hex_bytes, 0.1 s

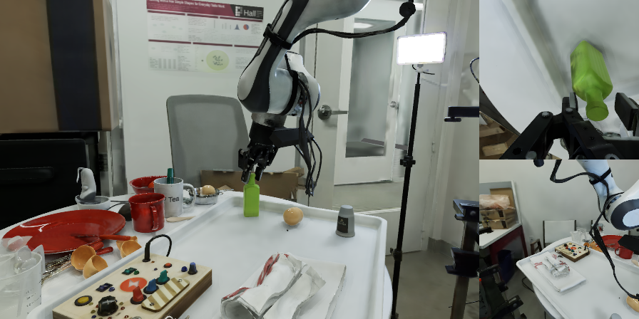R 34 214 868, -22 95 23, -71 0 -70, 46. Camera 328, 0 18 98, 100 -1 0

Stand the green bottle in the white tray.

7F480274380080080068E
